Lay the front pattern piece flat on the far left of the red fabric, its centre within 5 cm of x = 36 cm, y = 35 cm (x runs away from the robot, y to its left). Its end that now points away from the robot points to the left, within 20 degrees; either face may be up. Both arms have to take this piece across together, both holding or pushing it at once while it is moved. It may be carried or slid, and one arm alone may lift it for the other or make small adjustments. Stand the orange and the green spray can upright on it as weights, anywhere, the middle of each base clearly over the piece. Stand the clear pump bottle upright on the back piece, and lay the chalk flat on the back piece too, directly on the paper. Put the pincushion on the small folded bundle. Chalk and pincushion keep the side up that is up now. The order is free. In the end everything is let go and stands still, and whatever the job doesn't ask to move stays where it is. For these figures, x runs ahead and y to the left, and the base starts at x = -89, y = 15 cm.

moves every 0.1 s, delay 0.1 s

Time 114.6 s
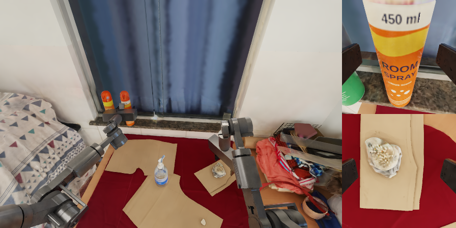C538 R569682374523596516554501416094e570637294 L432647457497534594600500503085e406630309 E500537

L500499505500500500492e496493507
L500499501500500500492e495496504
L501500500500500500484
L500500500500500500484
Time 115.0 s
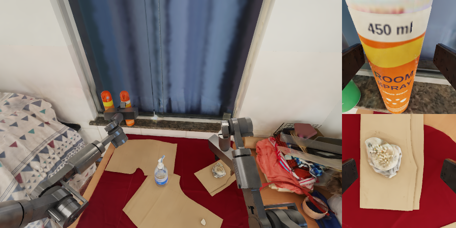C538 R569682374523596516554501416094e570637294 L433647459497534594600500503074e406628312 E500537

L500500500500500500484
L500500500500500500484
L501499500500500500484
L500500500500500500484
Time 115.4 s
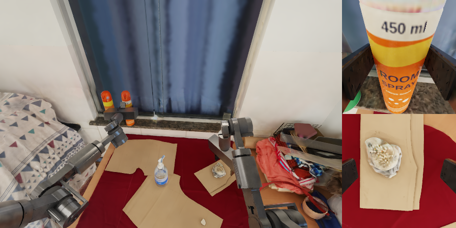C538 R569682374523596516554501416094e570637294 L433647459497534594600500503055e406628312 E500537

L500500500500500500492
L500500500500500500492
L500488495500500500492
L500476491
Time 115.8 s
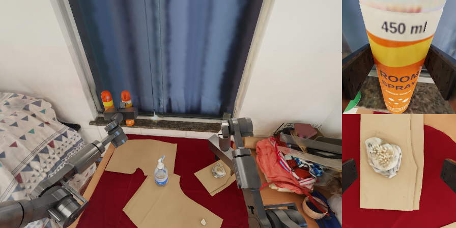C538 R569682374523596516554501416094e570637294 L433646459497534594600500503054e405628311 E500537

L500478485
L501482479
L500485478
L500485478
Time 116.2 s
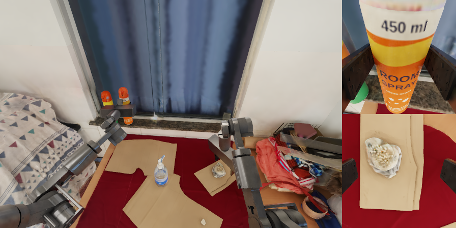C538 R569682374523596516554501416094e570637294 L432637451497535594600499504054e401631308 E500537

L515476476500509500490
L530471473500517500490
L519483484500510499490
L502498496
